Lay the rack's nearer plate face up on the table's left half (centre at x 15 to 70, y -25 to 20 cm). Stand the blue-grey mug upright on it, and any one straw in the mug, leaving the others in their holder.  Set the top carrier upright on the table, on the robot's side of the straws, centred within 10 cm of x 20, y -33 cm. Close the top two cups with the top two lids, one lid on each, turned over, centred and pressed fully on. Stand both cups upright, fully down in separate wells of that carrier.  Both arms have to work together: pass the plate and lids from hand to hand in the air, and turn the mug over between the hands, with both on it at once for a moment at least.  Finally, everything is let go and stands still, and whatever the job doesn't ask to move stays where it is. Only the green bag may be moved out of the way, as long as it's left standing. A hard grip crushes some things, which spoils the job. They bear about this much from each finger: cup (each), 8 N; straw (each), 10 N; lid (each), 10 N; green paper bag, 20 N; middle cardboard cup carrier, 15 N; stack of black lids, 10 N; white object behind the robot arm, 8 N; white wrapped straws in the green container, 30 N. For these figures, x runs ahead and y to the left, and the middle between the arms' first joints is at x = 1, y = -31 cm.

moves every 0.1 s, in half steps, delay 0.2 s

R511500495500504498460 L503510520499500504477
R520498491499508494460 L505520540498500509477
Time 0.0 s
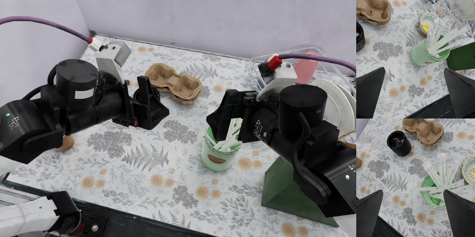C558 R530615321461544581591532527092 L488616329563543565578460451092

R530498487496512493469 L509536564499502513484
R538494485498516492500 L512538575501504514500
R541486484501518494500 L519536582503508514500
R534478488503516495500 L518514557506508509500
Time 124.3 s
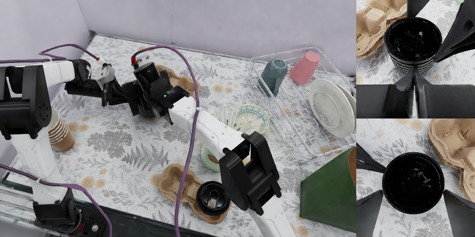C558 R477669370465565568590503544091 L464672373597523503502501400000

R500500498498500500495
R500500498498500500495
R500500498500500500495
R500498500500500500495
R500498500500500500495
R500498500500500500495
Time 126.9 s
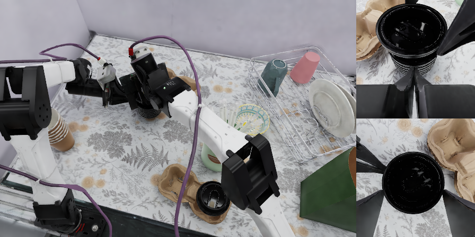C558 R476661370465565568590502544089 L465672372597523502502501400000

L473504508
L467506510
L465510510
L465514508
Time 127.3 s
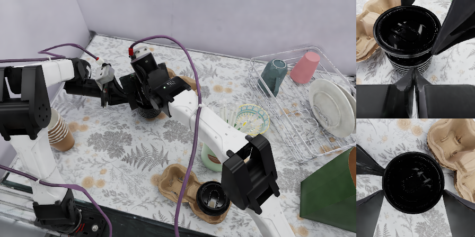C558 R476661370466565568590502544089 L464670372597523502501503400000

L468516505
L475514506
L481514505
L485514508
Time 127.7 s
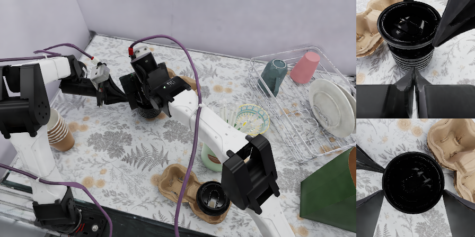C558 R476661370465565568590502544089 L461670372597523502501503400000

L486516510
L486516510
L487516507
L491510504
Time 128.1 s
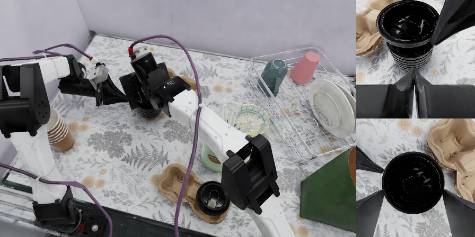C558 R476661370465565568590502544089 L460670372597523502501503400000

L496504501
hold
hold
hold
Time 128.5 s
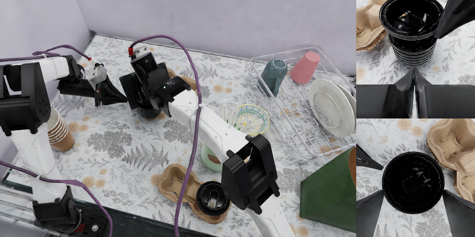C558 R476661370465565568590502544089 L459671373597522502502502400000

L489484498496500501500
L479466499494498501500
R498488490 L473450498480492501500
R495476479 L470448495467488500500
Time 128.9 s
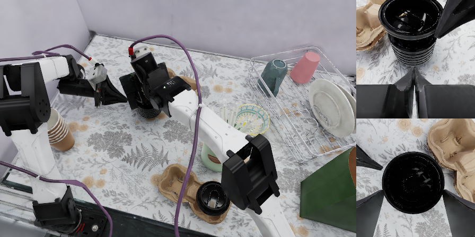C558 R476661370465565568590502544089 L458670373597523502502502400000

R494456465495504515500 L477448489454484499500
R494436450492508529500 L485444487448482498500
R502420448490510544500 L492444485443480495500
R504394456495512557500 L497440486445480495500
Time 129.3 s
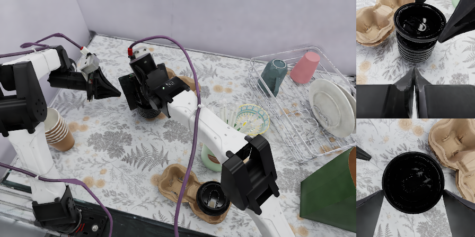C558 R476662367466567566591505541089 L454664374597524505508488401000

R504378472499512566500 L504430489449478492540
R506380484498512568500 L506422492451476491540
R518392498495512567500 L513420495454474488540
R527406500493512565500 L519422495454472486540
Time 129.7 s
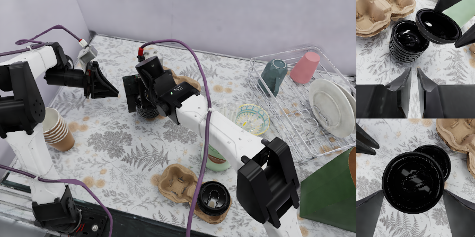C558 R476653361456561566590528535089 L453659372597524507517462409037

R530414497493512565500 L525426494453472483540
R527412492493510565500 L529424499454472478533
R523402492495510567500 L532420503457474475513
R523396494497508566500 L538416503461476472507
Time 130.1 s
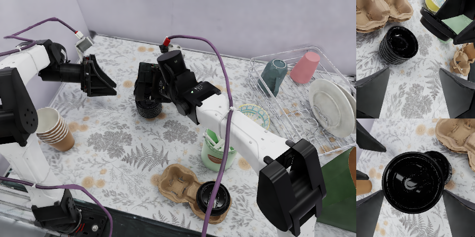C558 R482647362448552567582552523089 L454651371595525516528441424084

R525396494497508566500 L542410502462478470500
R527400492497508566500 L546406501463478468500
R526402490497508566500 L546400501465480467500
R523402486497508566500 L547398499465480467500
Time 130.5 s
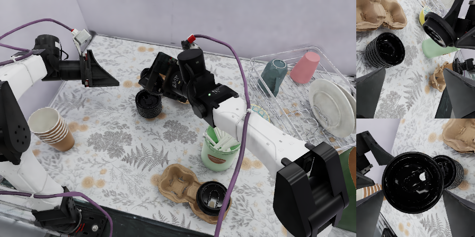C558 R486639364441540570566573514089 L458643371594521526532423444090

R523400484497508566500 L549396499467480467500
R523400482497508566500 L551400498468480469500
R524400482497510564500 L553404500468478469500
R526400479499510564500 L557408499468478469500
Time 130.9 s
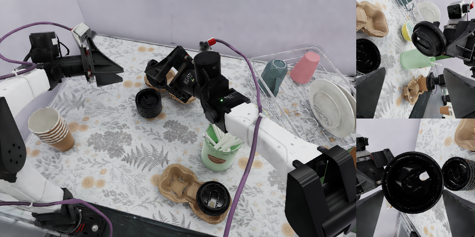C558 R489632364437527573545589505089 L464632370594513532524410465090

R526404479498508562500 L559420498472478470500
R526410481499508556500 L557428497477480471500
R527418485501508549500 L549440499481482474500
R525430486503506538500 L541450498486484477500
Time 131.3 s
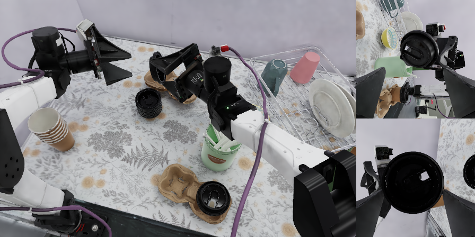C558 R491625363437514576520598498089 L472624370592508538515402484090

R523442484505504528500 L534456498491484480500
R523450486505504519500 L530460495498486482500
R523454486506504515500 L527462494501490485500
R525458486505504513500 L523462494505490485500
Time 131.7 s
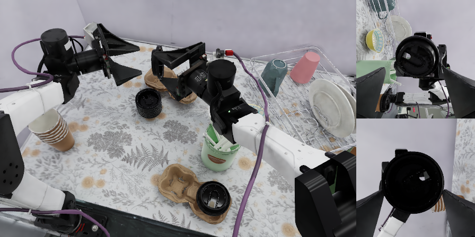C558 R491621363436507577506600496089 L478621370591506542507400498090

R525462486507504511500 L523464492505492486500
R526464488507504511500 L524466490505492486500
R523466486506504509500 L520466489505494488500
R523466486506504507500 L514468490510494489500
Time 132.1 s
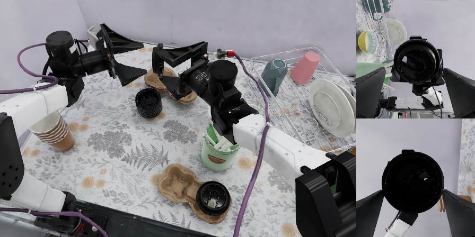C558 R492619363437505577502600495089 L481620371589504544503400503090

R521468487505504505500 L508468490513496493500
R521470485507502504500 L505470488513496493500
R519470485507502504500 L505470488513498495500
R519472485507502504500 L507470486513498495500
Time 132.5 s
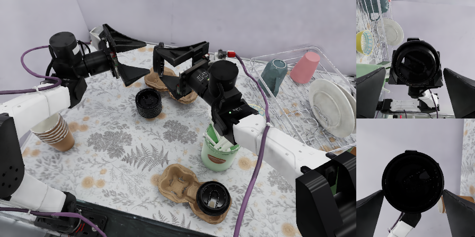C558 R492619363438504578500600495089 L482620371589504546502400505090

R518472488507502502500 L505472488515498494500
R511476493507502502500 L504476491514498497500
R506492499 L501486498510498498500
R500508502 L500494502
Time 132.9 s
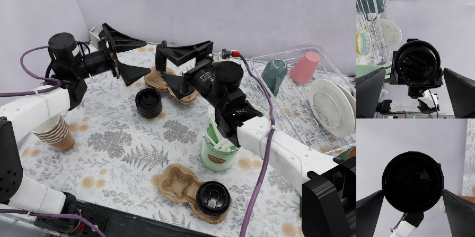C558 R495614361438500579498600499089 L483617369589500546500400501090

R499518502
R499514502
R499512502 L500504500
R499510502 L500504500
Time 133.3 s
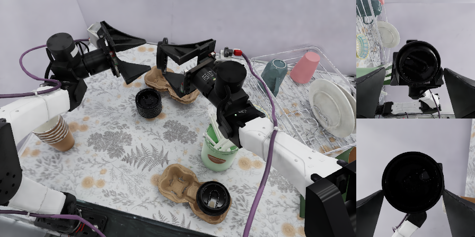C558 R495614361438499579497600499089 L482615369588498547499400498090

R499510502 L500504500
R499510502 L500506500
R497510503 L500504500
R499510502 L500504500
R499510502
R499510502
R499510502
R499510502
R499510502
R499508502 L504500499
R499508502 L507498496499502502500
R499506502 L517492494500504502500
R498504500 L522486491
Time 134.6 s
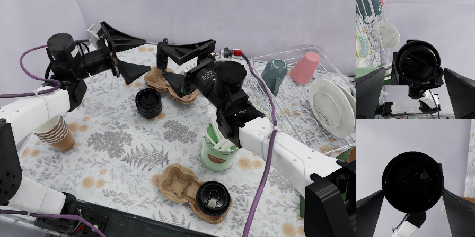C558 R495615361439499579498600499089 L483616369588499547499400499090

L517480494505504503500
L516478498507502502500
L513474503509500502500
L517470502513498501500
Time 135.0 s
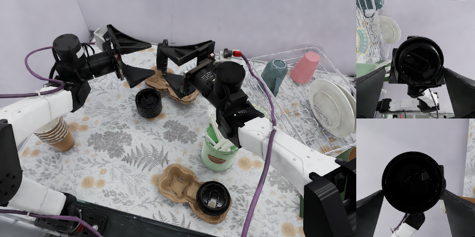C558 R495615362439500579498600499089 L486618368590502544500400504090

L519470504513498501500
L517470504513498501500
L516470506515498501500
L510470508514498499495
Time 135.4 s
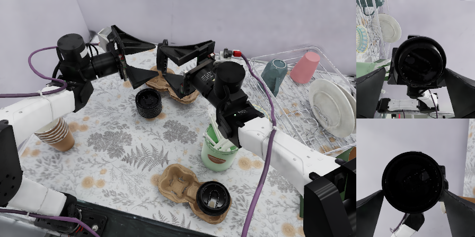C558 R495615362439500579498600498089 L489618367590503544501400505090

L506472509514498499495
L502472510514498499495
L502472508514498499495
L502472508514498499495
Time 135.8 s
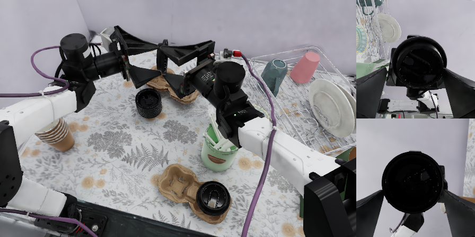C558 R495615362439500579498600498089 L490617367590503544501400505086

R500496500 L502474508514498499495
R500494500 L502476508512498499500
R500494500 L501482506510498500500
R500494500 L501490504506500501500
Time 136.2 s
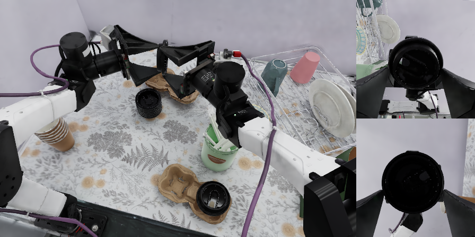C558 R495616362439501579499600498089 L490615367590501544500400502080

R500496498
R500496498
hold
hold
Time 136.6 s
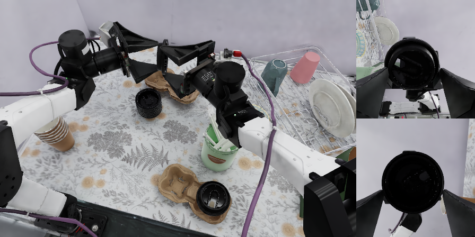C558 R495615362439500579498600499089 L490614368590500545501400499080

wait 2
L499504502
L499504502
L499508502
L497510505
L497510503
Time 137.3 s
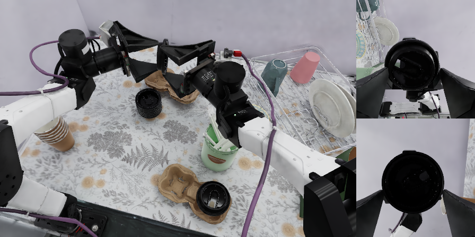C558 R495615362439500579498600499089 L490614368590500545500400498080

L497508503
L496508501
L498508500
L498508500496500501495
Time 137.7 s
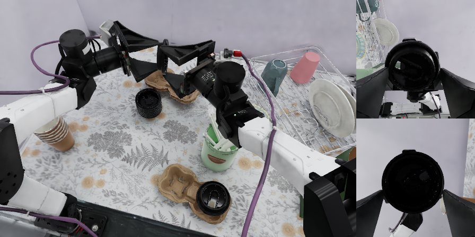C558 R495615362439500579498600499089 L490614368590499545500400497080

L498508499496500501495
L496506501496500501495
L498504499498500500495
L500504498498500500495
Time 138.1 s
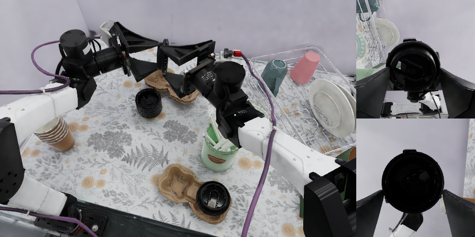C558 R495615362439500579498600499089 L490615369590499544500400498075

L500504498498500500495
L500502498498500500495
L500502498498500500495
L500502498498500500495
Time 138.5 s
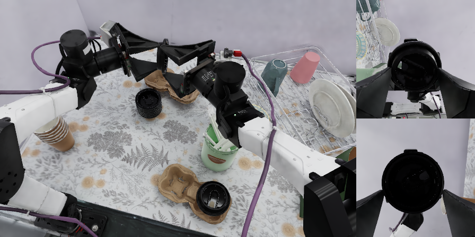C558 R495615362439499579498600499089 L490615369590500544501400498070

L500502498498500500508
hold
hold
hold
